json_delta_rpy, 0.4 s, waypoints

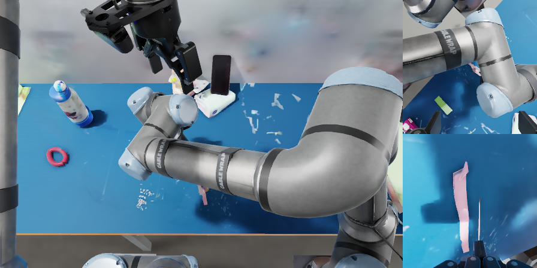R 307 78 64, -36 -47 -80, 13 -88 46, 2. L 327 119 492, -15 -12 -98, 70 69 -19, 88. Camera -19 59 913, 49 1 -87, 1 -100 -1

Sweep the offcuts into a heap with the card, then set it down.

{"right": {"position": {"x": 0.8, "y": -2.4, "z": 5.2}, "rotation": {"roll": -0.1, "pitch": -0.1, "yaw": 0.9}, "grip": 0.00}, "left": {"position": {"x": -0.2, "y": -0.1, "z": 0.2}, "rotation": {"roll": 0.0, "pitch": 0.0, "yaw": 0.1}}}
